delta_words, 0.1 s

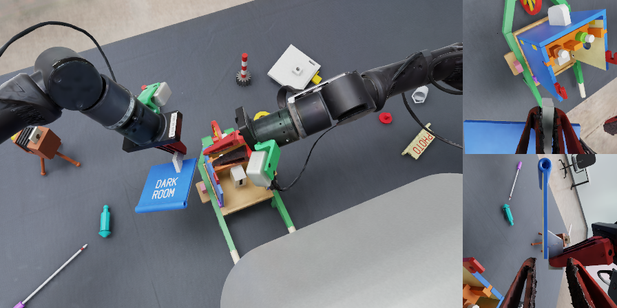R -26 511 228, -89 39 -23, -44 -86 27, 21. L -95 533 242, 46 89 -1, 89 -46 -3, 8. Camera 783, 0 91 41, 100 0 0

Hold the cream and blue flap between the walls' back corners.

R right 0 open 1 L left 1 up 2 tipaway 0 close 8
